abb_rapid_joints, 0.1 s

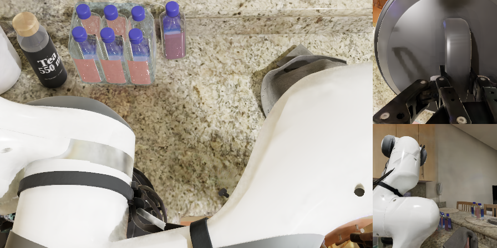R joints 46 20 33 -95 -14 111 64, 626 -176 308, -1 -1 -100, 94 33 -1, 29. Camera 452 -14 967, -3 -42 -91, -100 7 0
MoveAbsJ [46.2,20.1,33.2,-94.5,-13.6,111.5,64.1], vmax, fine, tool0;
g_MoveTo 29.3;

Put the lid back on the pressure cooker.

MoveAbsJ [48.4,24.8,32.9,-86.9,-15.0,107.7,65.3], vmax, fine, tool0;
g_MoveTo 0.0;
